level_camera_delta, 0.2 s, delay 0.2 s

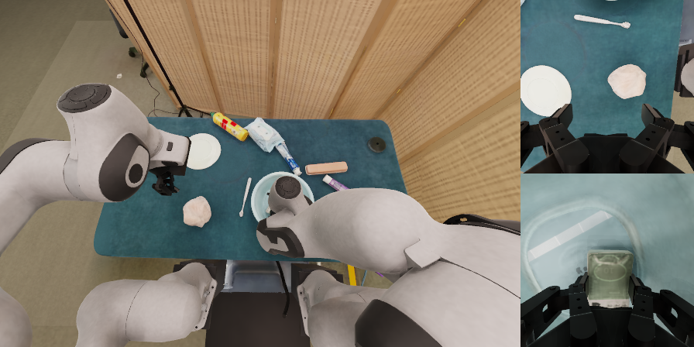R 61 808 151, -3 100 0, -49 -1 -87, 45. L -255 533 205, -1 100 1, -5 1 -100, 85. Camera 846, -1 93 37, 100 1 0

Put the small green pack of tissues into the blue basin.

R505499505501501499460
